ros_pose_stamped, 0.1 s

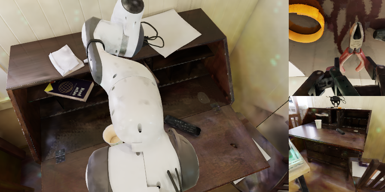R 852 313 274, 45 39 -80, -66 75 -1, 48. Camera 197 69 837, 55 9 -83, 15 -99 0
pose: {position: {x: 0.8522, y: 0.3133, z: 0.2741}, orientation: {x: -0.335, y: 0.888, z: 0.108, w: 0.295}}
gripper: {position: 0.0475}

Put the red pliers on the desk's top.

pose: {position: {x: 0.8565, y: 0.3140, z: 0.2573}, orientation: {x: -0.329, y: 0.890, z: 0.111, w: 0.295}}
gripper: {position: 0.0071}
